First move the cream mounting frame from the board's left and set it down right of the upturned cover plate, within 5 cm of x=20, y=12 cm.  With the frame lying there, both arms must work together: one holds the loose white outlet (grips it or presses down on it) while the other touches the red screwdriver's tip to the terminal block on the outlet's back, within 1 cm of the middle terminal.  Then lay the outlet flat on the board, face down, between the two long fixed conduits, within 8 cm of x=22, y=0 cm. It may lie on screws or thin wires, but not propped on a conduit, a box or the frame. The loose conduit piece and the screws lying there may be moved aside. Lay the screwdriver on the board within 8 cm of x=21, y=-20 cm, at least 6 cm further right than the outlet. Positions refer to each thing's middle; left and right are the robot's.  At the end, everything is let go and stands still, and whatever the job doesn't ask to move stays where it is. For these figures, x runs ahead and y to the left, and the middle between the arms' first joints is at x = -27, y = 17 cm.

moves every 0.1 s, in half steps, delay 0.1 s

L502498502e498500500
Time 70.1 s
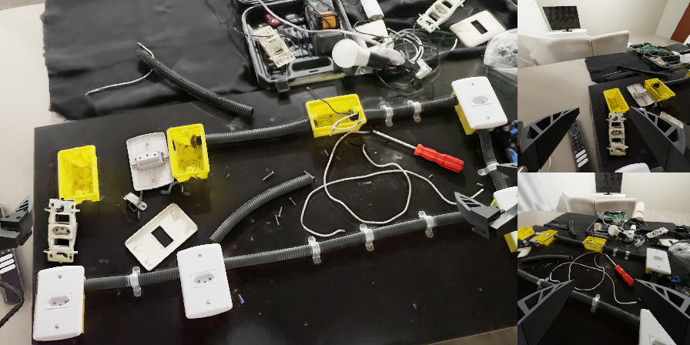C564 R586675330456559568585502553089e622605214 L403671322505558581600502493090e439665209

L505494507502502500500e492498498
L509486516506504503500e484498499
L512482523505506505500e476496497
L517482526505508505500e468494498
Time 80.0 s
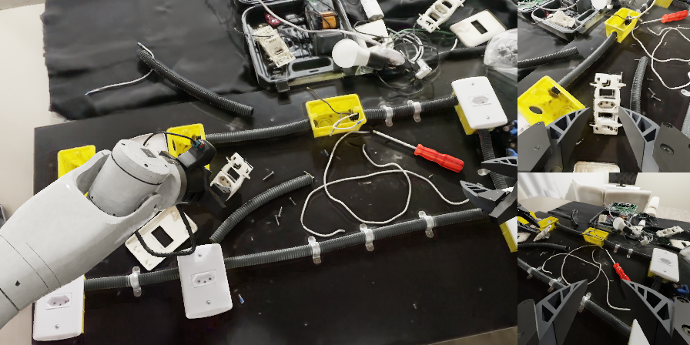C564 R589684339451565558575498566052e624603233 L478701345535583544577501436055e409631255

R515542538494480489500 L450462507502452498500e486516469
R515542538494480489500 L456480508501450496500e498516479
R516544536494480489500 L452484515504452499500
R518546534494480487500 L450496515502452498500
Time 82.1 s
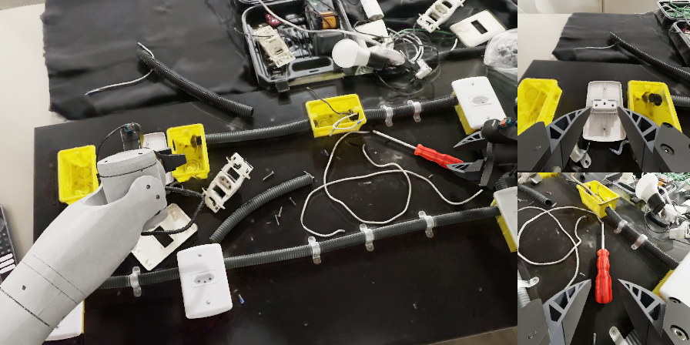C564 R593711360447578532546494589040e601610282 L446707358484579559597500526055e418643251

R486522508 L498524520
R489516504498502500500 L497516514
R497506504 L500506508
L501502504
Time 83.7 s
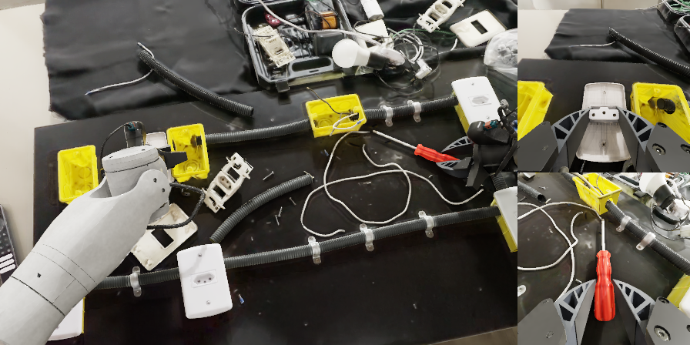C564 R591714361447579532546495588026e598613284 L446711361484579559597500526046e420643253

hold
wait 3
R500488500 L493474497
R500474500 L487448495
R498454498 L476410497
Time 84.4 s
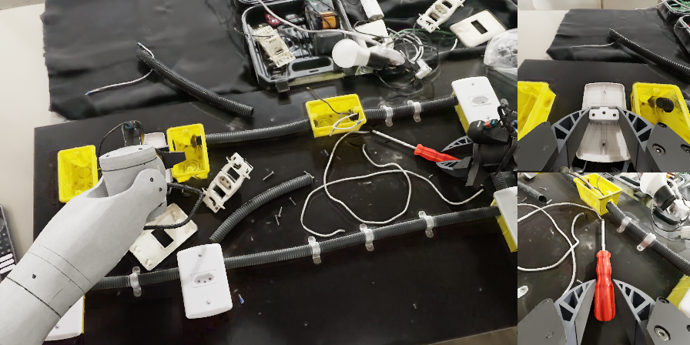C564 R591712361447579532546495589026e600610283 L445707360484579559597501525046e418642252

R497442493 L472386499
R492438488501496496490 L517398495504514499490
R489442482498492491490 L567426489504528499490
R481444474496490491490 L605466482500534500490
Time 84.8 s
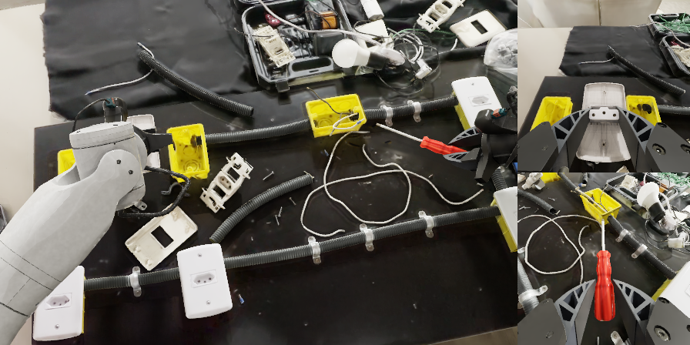C564 R590701358450582529543494590026e607600278 L449688358491579561599500515046e414639252

R479446472496490489490 L616490482500534500490
R478450467496490487490 L628502480500536498490
R476452467498488487490 L628500480502536500490
R474452464498488489490 L628500482502536500490
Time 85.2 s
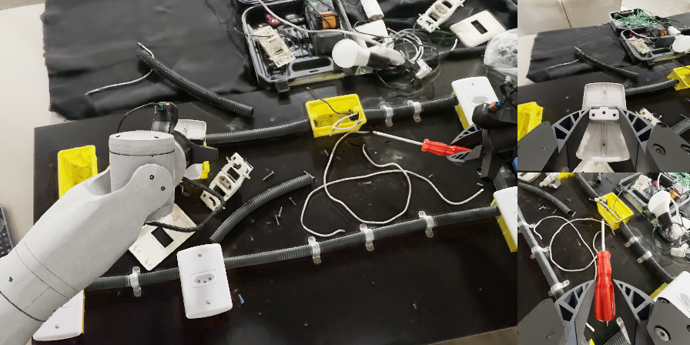C564 R587691352457588523536493593026e612592271 L472688354505579561600501491046e417639254

R472452464496488489490 L630500480500536498490
R472452464496488489490 L626500480500534500490
R474452464496488487490 L624500481500534500490e534476543
R474454464496488487490 L626500482500536500490e536470546
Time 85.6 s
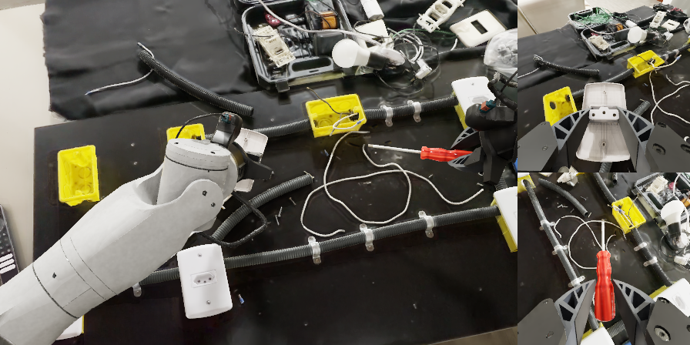C564 R583682344465592516527493596026e617589264 L498689349522579557594499466046e424638260

R470454466496488489490 L619498486502536502490
R468462465494488487490 L619516484502536500490
R464468467495486483490 L618534482502536500490
R456492475496488489490 L589548485500530502490e545476531
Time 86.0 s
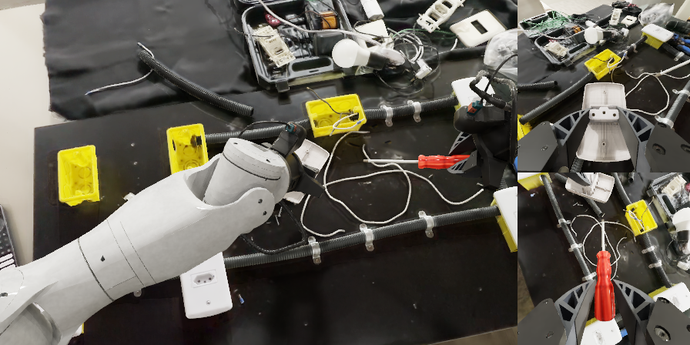C564 R578674337475596510519495598026e618588261 L522692345536579550582500442046e432634267

R448510486499492496490 L565548490500524500490e538478526
R460524494 L535536499504516503490
R467526500 L523528498502512502490
R480522500 L514512501
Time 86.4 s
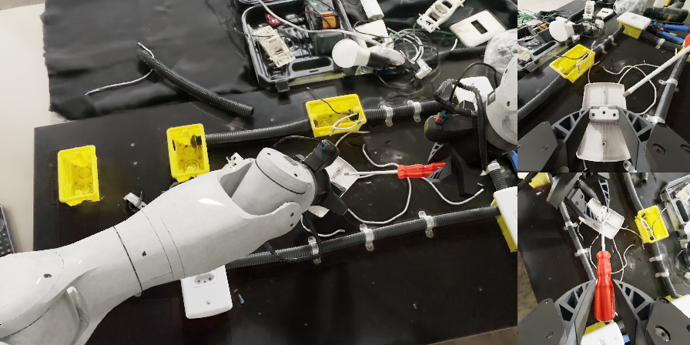C564 R569678336477597509516495599026e616586264 L532701343542579544573500431046e439632271

R486514499 L503502505
R492506500 L502498502
R496502501
hold
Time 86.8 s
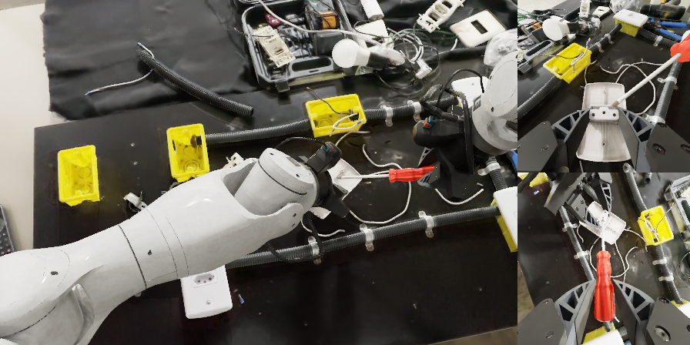C564 R568680336477597508516495599026e615586267 L532701343542579544572500431046e440631271

hold
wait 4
R494506501
R489510502
R490510500
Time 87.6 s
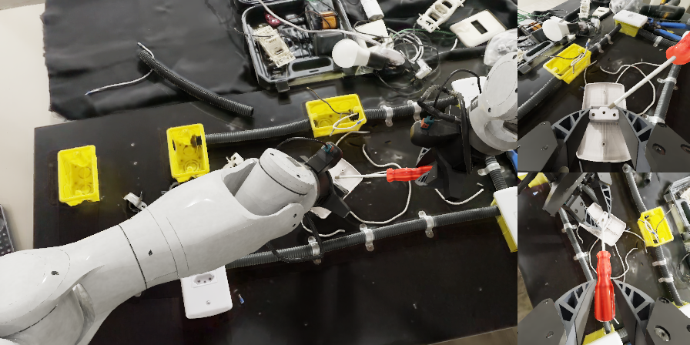C564 R566681336477597508516495599026e614585267 L532701343542579544572500431046e440631271

R492508500
R496508501
R500510500
R502510500
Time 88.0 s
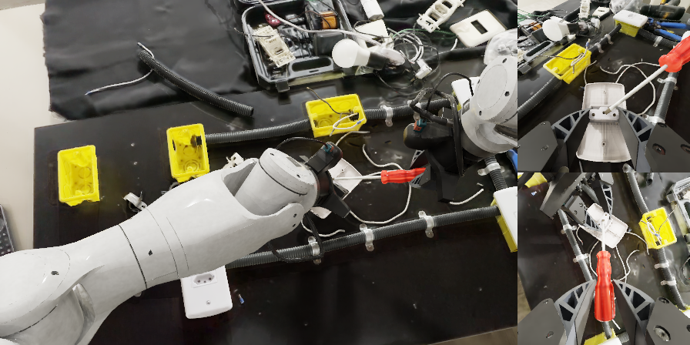C564 R565682336477597508515495599026e613585269 L532701343542579544572500431046e440631271

R500508500
R500508500
R502506500
R502504498
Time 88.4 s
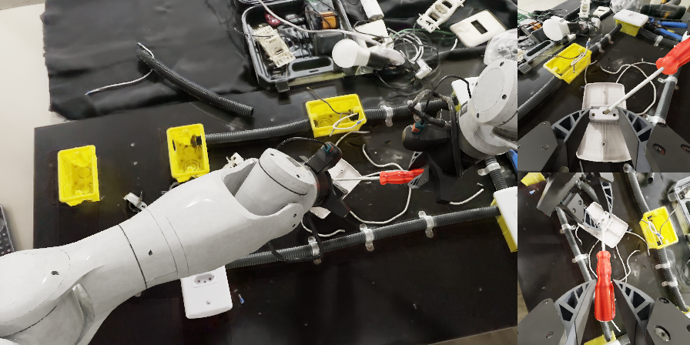C564 R565683337476597509515495599026e613586269 L532701343542579544572500431046e440631271

hold
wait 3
R525490497
R546480495
R560500516504512513490 L503502496
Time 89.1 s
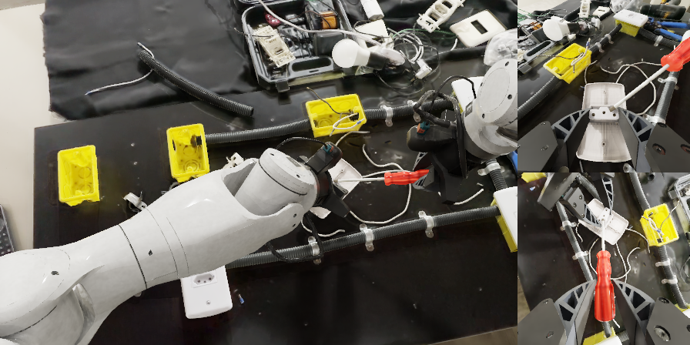C564 R570682336477597508515495599026e614587267 L532701343542579544572500431046e440631271

R566524537510524524490 L502506492500504500490
R568556550511532529490 L502512488500510500490
R558572560510532531490 L498518487500512500490
R556584560509530528490 L493526493500506502490
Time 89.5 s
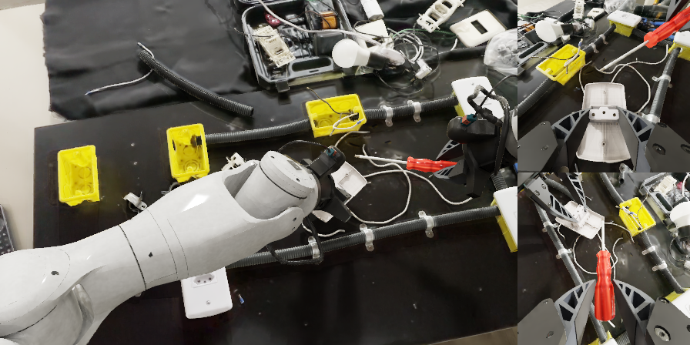C564 R580691346459589522535493594026e615592266 L534702341546578542568499426046e439631271

R554586559509528526490 L489532496
R541578541507520518490 L493532495
R530570524504512509490 L497528495
R512554512501504504490 L496522497
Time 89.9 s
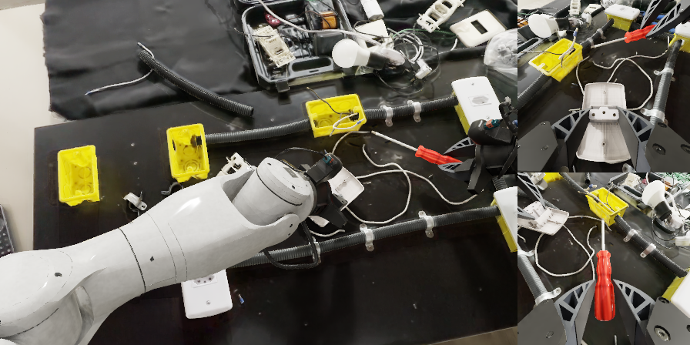C564 R588706355450580534550495587026e609599276 L533707341546578542568500426046e440632271

R507544505 L496518497
R500528502 L498514498
R498518500 L496512497
R498510502 L496510497
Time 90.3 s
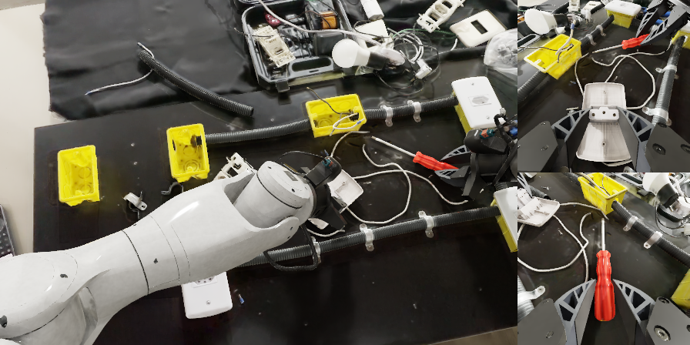C564 R589713355451580533550495587026e605605280 L534708341546578542568500426046e440632271

R499506504 L496510499
R499502504 L496508499
L496508499
L496506497
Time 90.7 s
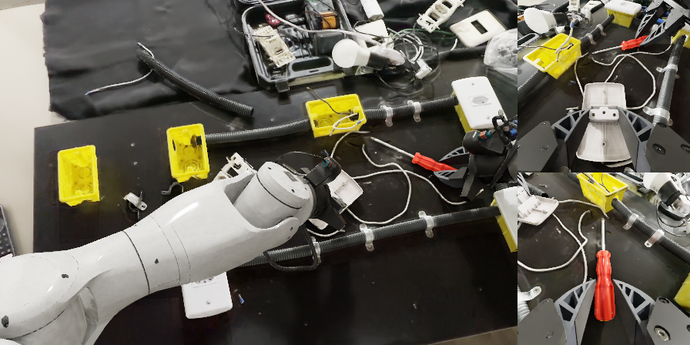C564 R589714356451580534550495586026e604606280 L533709341546579542568500426046e440632271

L496506497
L496504499
L498504500
hold
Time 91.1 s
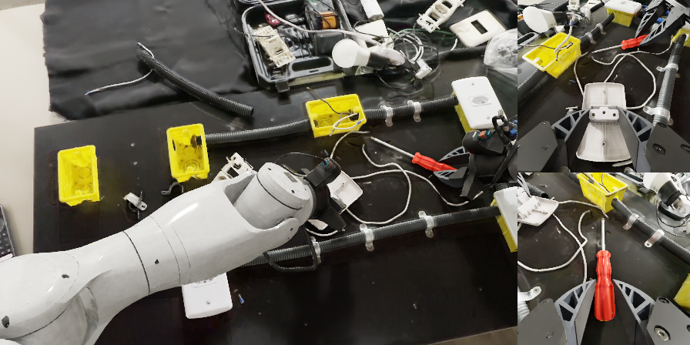C564 R589714356451580533550495586026e604606280 L533709341545579542568500426046e441633271

hold
hold
R500498498500500500519 L498500498500500500525
R500498498500500500519 L498498498500500500525
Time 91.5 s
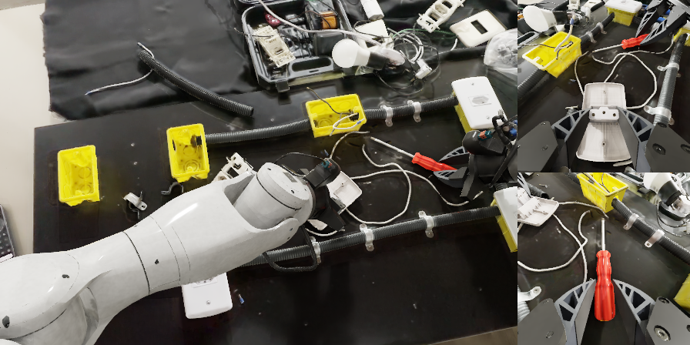C564 R589714356450580533550495587027e605605280 L533709341545579542568500426049e440633271

R509480496500502500515 L492482490500500500521
R518462491 L482466486
R527438485 L471442480
R533424478 L464428475
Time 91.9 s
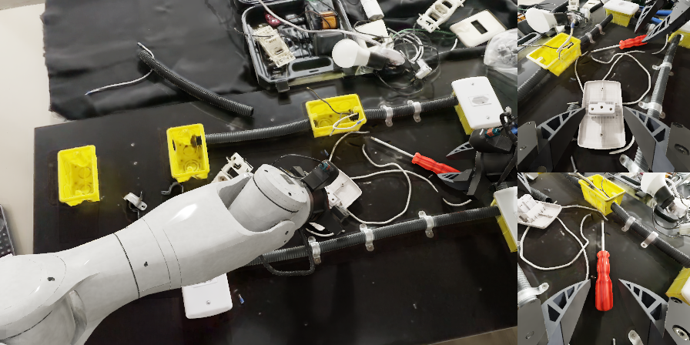C564 R592707354451581533550495587043e609601276 L530704337545579541568500426070e435632270

R530428481 L467432479
R523440486 L472444484
R514460490 L480460490
R509472496 L487472493
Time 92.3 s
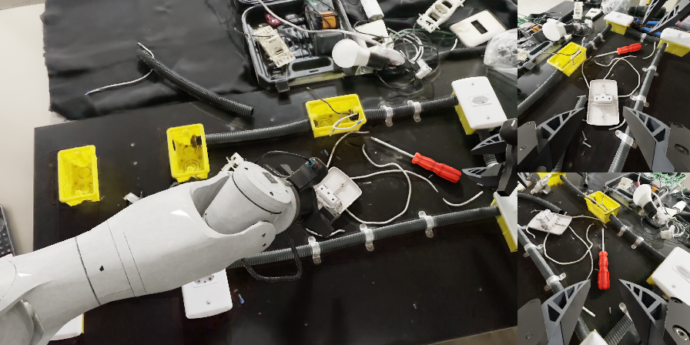C564 R597695350451580533550495586043e615596267 L525693332545579541568500426070e426629268

R503486496 L492484498e489480506
R500494500 L498492502e495482507
L497496504
L498496502
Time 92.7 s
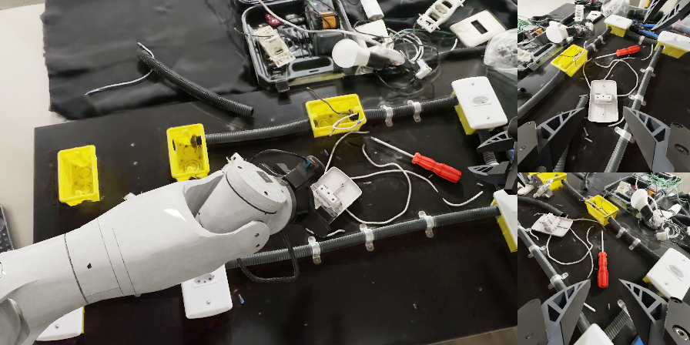C564 R598694350451580534550495586043e616596265 L524692332545579541568500426070e425627269

L500496502
L500496502
hold
hold
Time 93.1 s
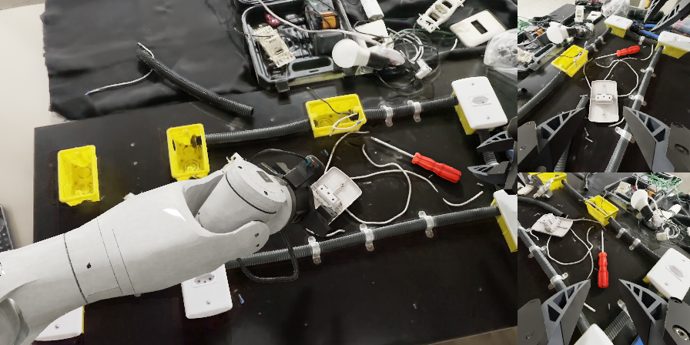C564 R597694350451580534550495586043e616596265 L524691332545579542568500426070e424627269

hold
hold
hold
hold
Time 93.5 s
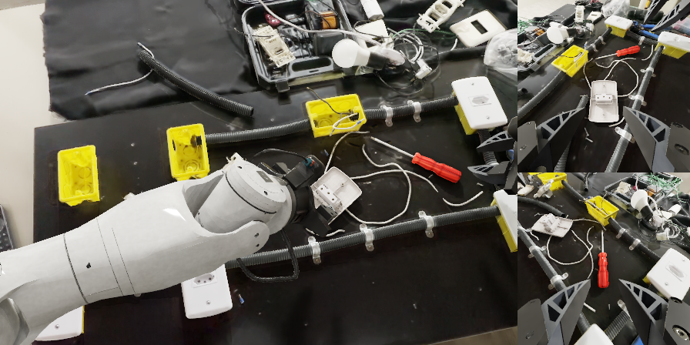C564 R597694350451580534550495586043e616596265 L524691332545579542568500426070e424627269

hold
hold
hold
hold
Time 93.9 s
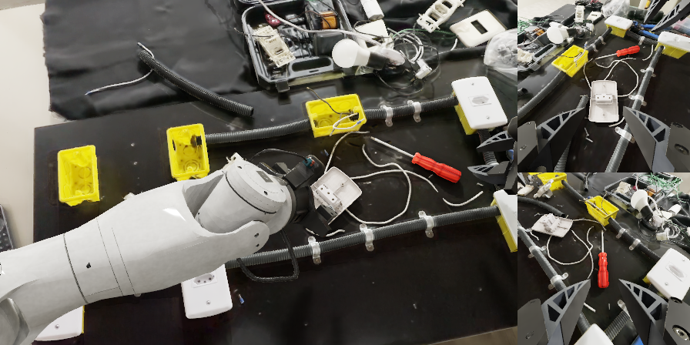C564 R597694350451580534550495586043e616596265 L524691332545579542568500426070e424627269

done
